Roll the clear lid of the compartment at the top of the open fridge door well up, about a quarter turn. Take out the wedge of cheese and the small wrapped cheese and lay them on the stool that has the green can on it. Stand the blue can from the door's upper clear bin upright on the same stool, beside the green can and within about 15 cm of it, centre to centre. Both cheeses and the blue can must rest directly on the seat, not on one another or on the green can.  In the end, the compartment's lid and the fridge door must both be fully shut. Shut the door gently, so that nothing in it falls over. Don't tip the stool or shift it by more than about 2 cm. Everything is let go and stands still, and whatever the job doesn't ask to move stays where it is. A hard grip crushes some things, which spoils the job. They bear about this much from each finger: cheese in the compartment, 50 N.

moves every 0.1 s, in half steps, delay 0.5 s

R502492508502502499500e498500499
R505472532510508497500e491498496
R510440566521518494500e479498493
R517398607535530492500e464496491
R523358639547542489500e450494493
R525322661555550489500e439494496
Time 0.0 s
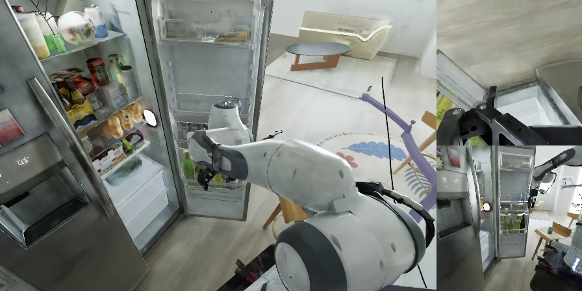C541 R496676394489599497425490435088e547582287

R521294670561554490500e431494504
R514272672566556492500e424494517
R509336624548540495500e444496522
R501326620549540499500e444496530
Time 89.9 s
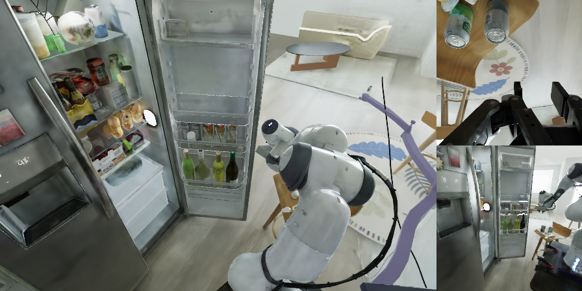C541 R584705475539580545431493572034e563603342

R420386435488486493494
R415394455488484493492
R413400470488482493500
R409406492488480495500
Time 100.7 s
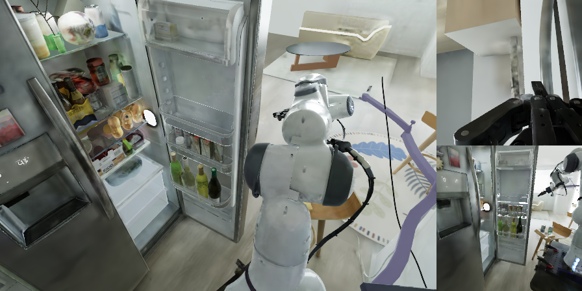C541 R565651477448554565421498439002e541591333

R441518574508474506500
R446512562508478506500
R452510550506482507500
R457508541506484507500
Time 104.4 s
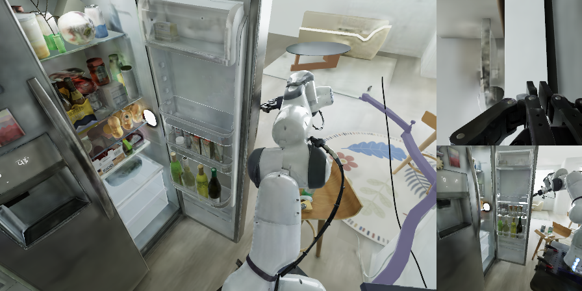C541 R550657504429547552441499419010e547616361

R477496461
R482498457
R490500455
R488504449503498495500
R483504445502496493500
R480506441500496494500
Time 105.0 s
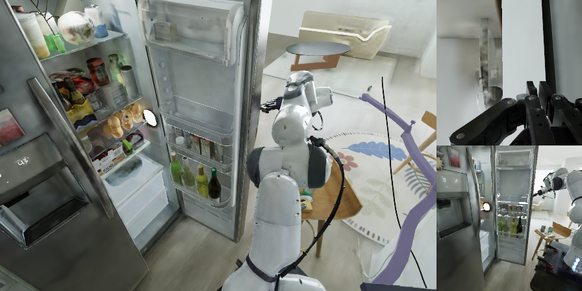C541 R548657502428547551441498419010e546614360

R473506424500494494500
R472506412500496494500
R476504428500496494500
R467504418500494494500
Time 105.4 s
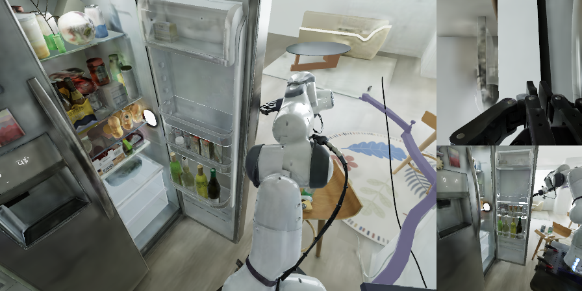C541 R548656497428546552441498420010e544608355

R460504405500492494500
R455504396500492494500
R461502411500494494500
R456502406500492494500
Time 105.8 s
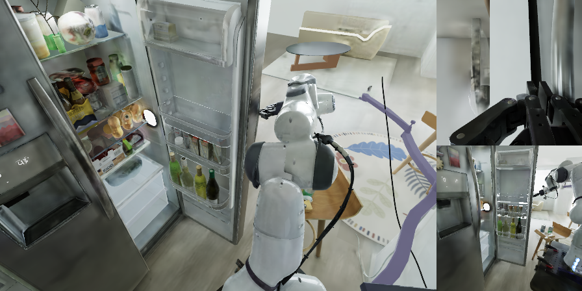C541 R546656489428546551441498419010e543602349

R453502405500492494500
R452502401502494493500
R461502417502494493500
R456502415502494493500
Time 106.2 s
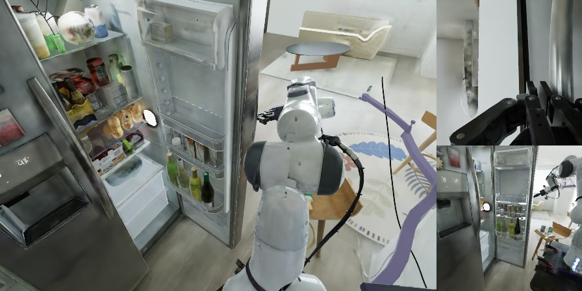C541 R542656479427547549443498418010e542595340

R454502413502494493500
R451502410502496493500
R461502424502496493500
R456502421502494493500
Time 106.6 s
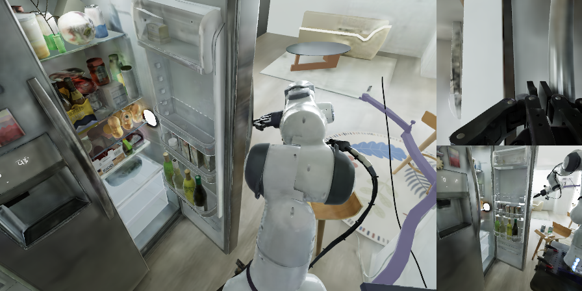C541 R536657467426547547446498416010e541589330

R451502418502494493500
R448502417502494491500
R456502431502496491500
R451502428502494491500
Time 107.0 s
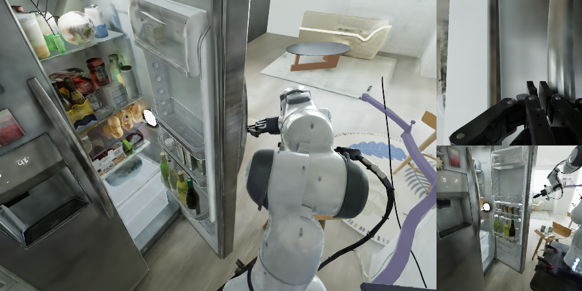C541 R529657456425548545447498415010e541585320

R445502428500494494500
R441502427500496494500
R452500438500496494500
R446500438500496494500
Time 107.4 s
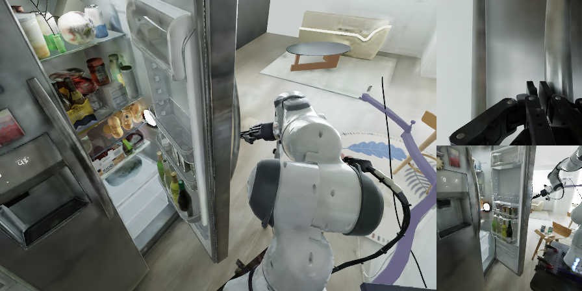C541 R521657446424548544449498414010e540582310

R441500437500496494500
R435500437500496492500
R447498448500498494500
R438496448498498494500
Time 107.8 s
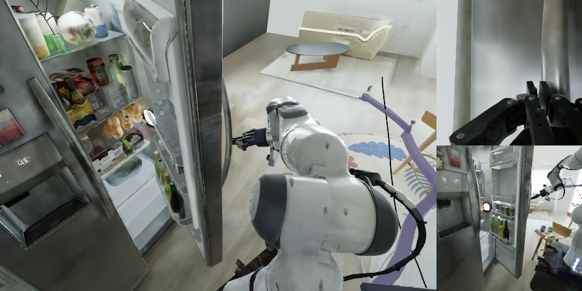C541 R513657437423548541452498412010e540581301

R434496447
R428496449499498496500
R439494459
R433492460
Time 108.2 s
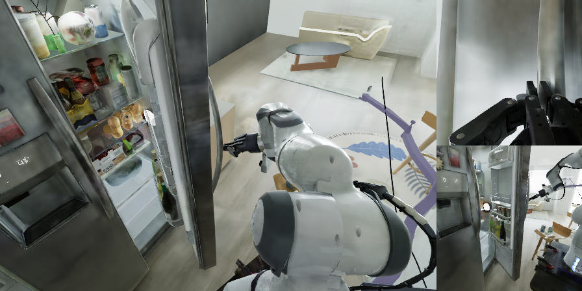C541 R504658428423549539454499411010e540581293

R428492464500500500500
R420492464502500499500
R432490471
R426490470500498500500
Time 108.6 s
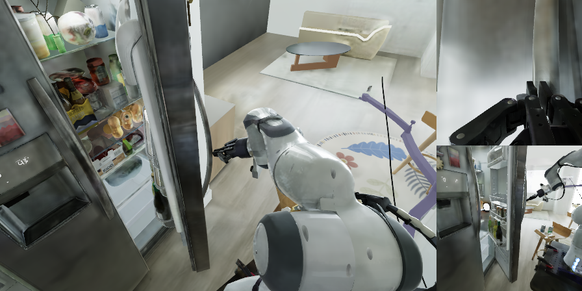C541 R494658420423552537457500410010e540581285

R420490472
R414490474500500500500
R426490481
R420490480500500500500
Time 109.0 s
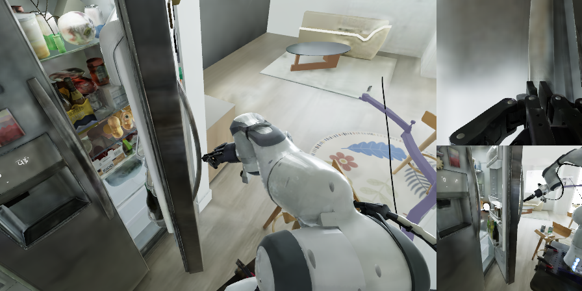C541 R484659414422552535459500409010e540582280

R414490482500498500500
R409488485
R423488490
R415490494500500500500
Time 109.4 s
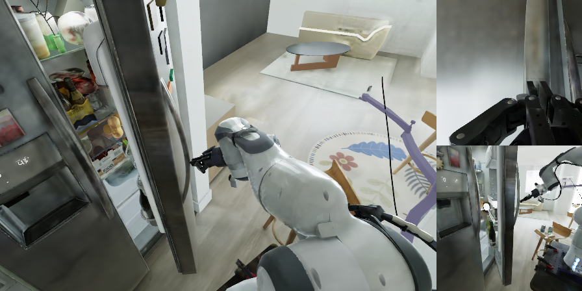C541 R473659408422553533461500408010e540582278

R411490499500500500500
R406492507500500500500
R416490512
R404490514499498502500
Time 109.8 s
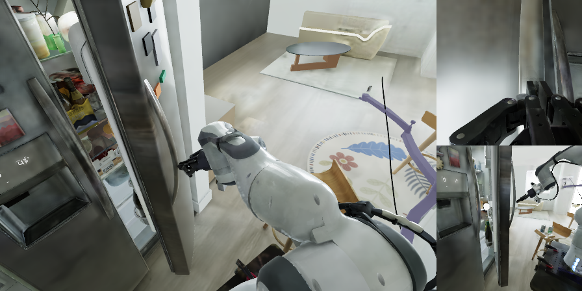C541 R462659403422554531463500407010e539582277

R395490516
R385490521498498501500
R398490521
R393490525
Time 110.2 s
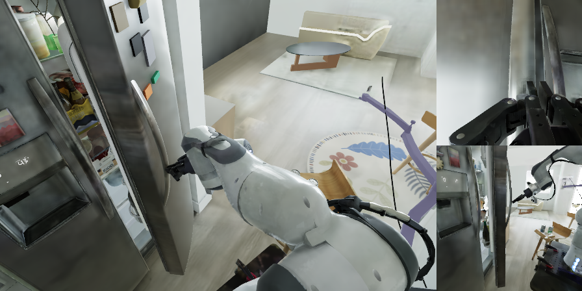C541 R452659400422554531464501407010e539582277

R389490528
R382490532
R392490531
R383490536497500505500
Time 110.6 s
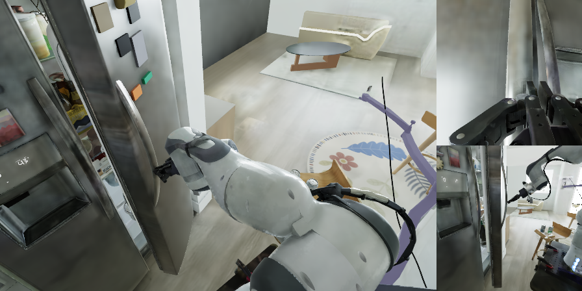C541 R440659398422555529467501406010e536581282

R374490538497500505500
R386490539497502505500
R385492542498502507500
R387492543498502507500
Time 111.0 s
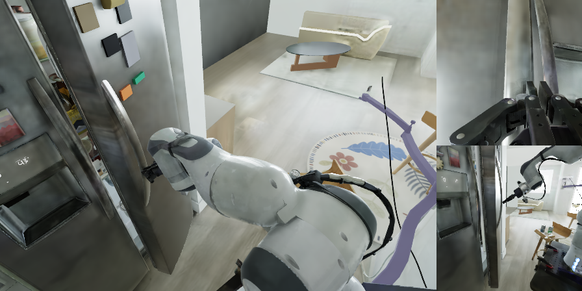C541 R429659398422556528467502406010e532581288

R394492545498502507500
R400492546497504505500
R405492547499504504500
R412492549499506502500
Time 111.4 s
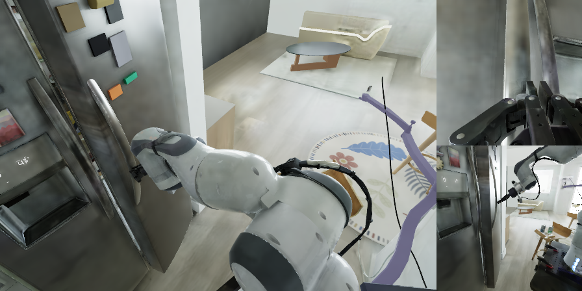C541 R418659399422556527468502405010e528581294

R453490533
R491486519
R536452496502504501540
R567418478502504501540
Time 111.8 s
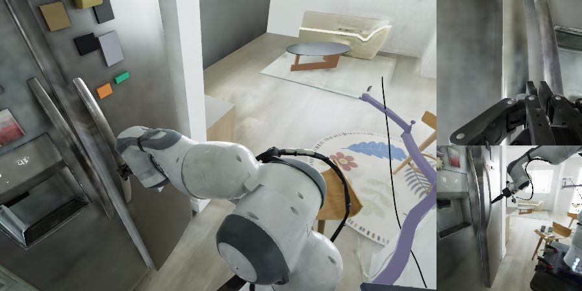C541 R407659400421556526469501405010e523581302

R565424478502504499540
R551442482500502500540
R535472491500500500540
R521494501498500499540
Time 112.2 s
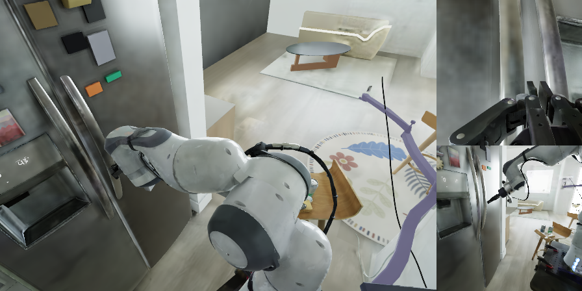C541 R400659401421555526469499405012e520582306

R513502509498500499535
R508500514498500499525
R504496514498500501515
R501494510498500501506
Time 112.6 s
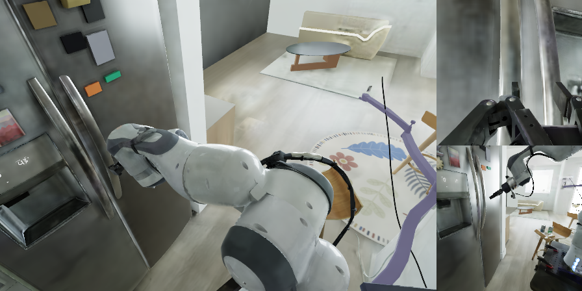C541 R406649398421554528467501406048e525581297

R495494505
R493492504
R492492502
R494494502
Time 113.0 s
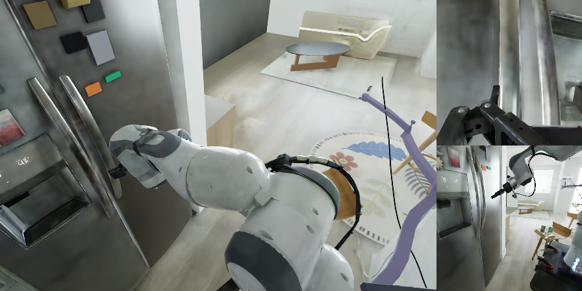C541 R408650398421555528467501406085e526581295

R496498501
hold
hold
hold
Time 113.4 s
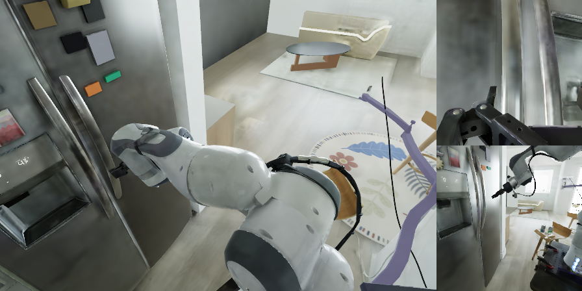C541 R409649398421555528467500406088e526581296

hold
hold
hold
hold
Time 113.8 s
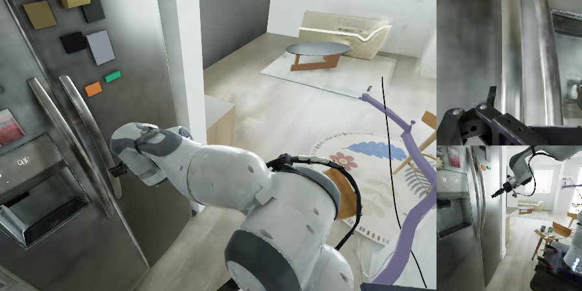C541 R408648399421555528467500406088e526581296

hold
hold
hold
hold
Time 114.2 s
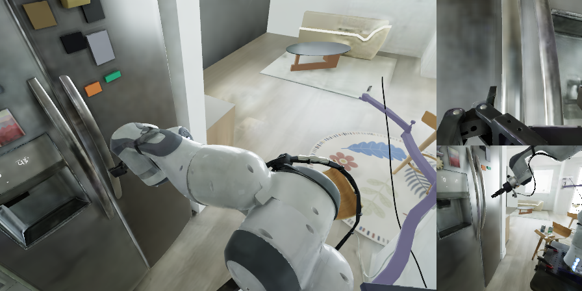C541 R408649399421555528467500406088e526581296

hold
hold
hold
hold
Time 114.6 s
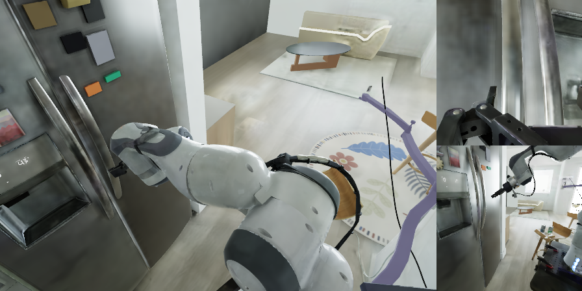C541 R408649399421555527467500406088e526581296

hold
hold
hold
